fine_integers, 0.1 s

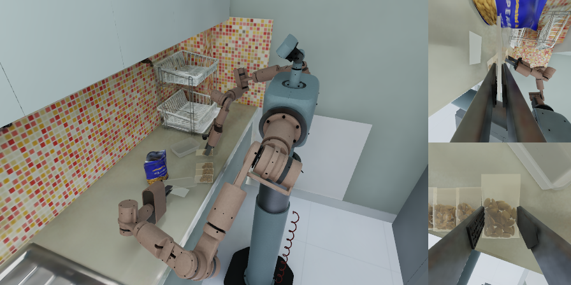R 423 -112 65, 32 13 -94, 36 -93 -1, 45. L 431 295 129, 11 -94 -33, 15 -31 94, 5. Camera -70 995 951, 31 -76 -56, -93 -38 0
42252,-11159,6529,-29740,-5597,-5245,4535,43117,29531,12939,18895,2231,37,472

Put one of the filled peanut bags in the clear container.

43395,-10850,6723,-29865,-5095,-5379,4113,43117,29531,12950,18905,2239,21,0
